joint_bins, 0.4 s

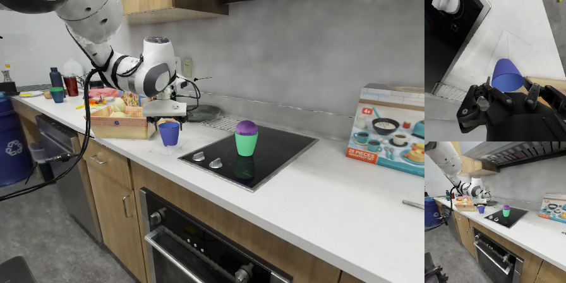R joints 8 36 17 -95 1 153 -25, 713 314 56, 29 29 -91, -69 72 1, 87. Camera 163 -372 351, 70 60 -37, 65 -76 0

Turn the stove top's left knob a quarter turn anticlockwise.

124 106 126 115 133 116 135 237
